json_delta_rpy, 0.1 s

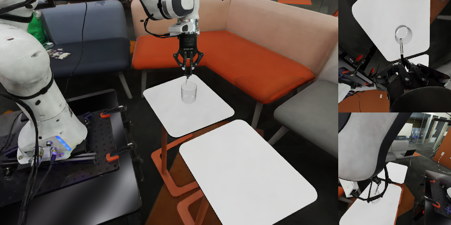R 532 152 205, -13 -31 -94, 95 -32 -2, 18. Camera 221 -540 703, 21 68 -70, 94 -34 -5

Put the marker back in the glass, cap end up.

{"arm": {"position": {"x": 0.6, "y": -0.1, "z": 0.4}, "rotation": {"roll": 0.0, "pitch": -0.2, "yaw": 0.0}, "grip": 0.00}}
